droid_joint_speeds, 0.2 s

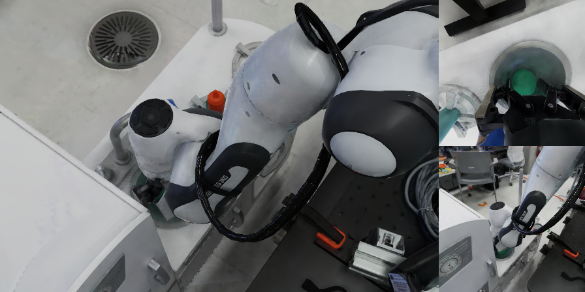R joints 9 89 7 -70 -20 157 41, 599 177 -29, 0 0 -100, 23 97 0, 78. Camera 277 413 1077, 25 -31 -92, -78 -62 0

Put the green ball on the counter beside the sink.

[-0.01, 0.01, 0.01, 0.01, 0.01, -0.01, -0.02, 0.56]
